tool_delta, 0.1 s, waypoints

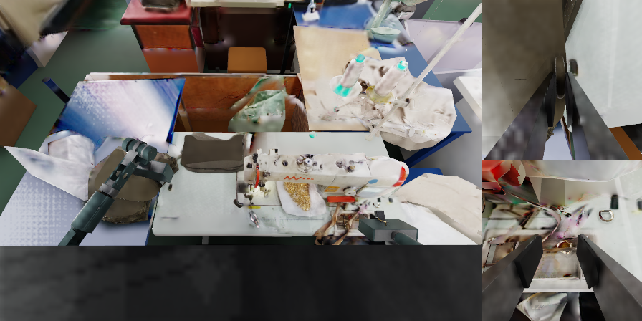R 512 844 205, -1 81 58, 100 1 0, 38. L -339 820 351, 0 100 1, 97 1 -23, 9. Base. Camera 886, 0 88 48, 100 0 0

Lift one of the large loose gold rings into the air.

R500499501501500500498 L500500490500500500491 B500500500
